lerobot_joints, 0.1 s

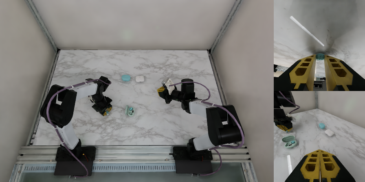R joints 10 85 30 21 -42 -24, 331 -138 110, 51 76 -41, 83 -56 -1, 0. L joints -21 103 58 -50 13 -70, 236 165 13, -18 -19 -97, 74 -67 -1, 19. Camera -164 1 956, 50 -1 -86, -1 -100 1
{"right_j1.pos": 10.2, "right_j2.pos": 84.8, "right_j3.pos": 29.5, "right_j4.pos": 21.3, "right_j5.pos": -42.2, "right_j6.pos": -24.1, "right_grip.pos": 0, "left_j1.pos": -21.0, "left_j2.pos": 103.1, "left_j3.pos": 57.9, "left_j4.pos": -50.2, "left_j5.pos": 13.1, "left_j6.pos": -69.5, "left_grip.pos": 21}

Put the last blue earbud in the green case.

{"right_j1.pos": 10.2, "right_j2.pos": 84.8, "right_j3.pos": 29.5, "right_j4.pos": 21.3, "right_j5.pos": -42.2, "right_j6.pos": -24.1, "right_grip.pos": 0, "left_j1.pos": -21.0, "left_j2.pos": 101.4, "left_j3.pos": 60.0, "left_j4.pos": -54.0, "left_j5.pos": 13.1, "left_j6.pos": -69.5, "left_grip.pos": 17}
